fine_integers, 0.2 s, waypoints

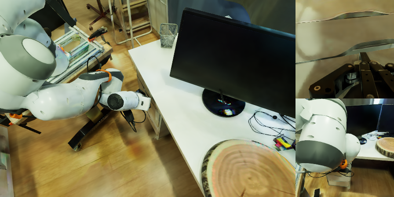R 250 -403 -128, 60 0 -80, 30 93 23, 0. Camera -67 -695 733, 33 31 -89, 67 -74 -1
25013,-40307,-12830,4785,24577,1604,0

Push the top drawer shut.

25778,-40410,-13322,4934,24589,1702,0
